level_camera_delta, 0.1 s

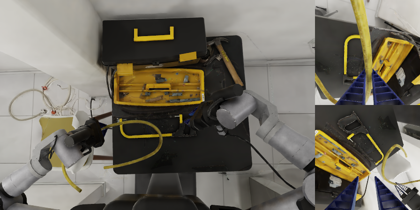R 89 866 34, -36 93 -10, -52 -29 -81, 37. L -281 961 -2, 15 96 23, -29 -18 94, 13. Camera 1200, -4 99 10, 100 4 0

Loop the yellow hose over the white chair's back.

R500500500500500500501 L466505490499488500487
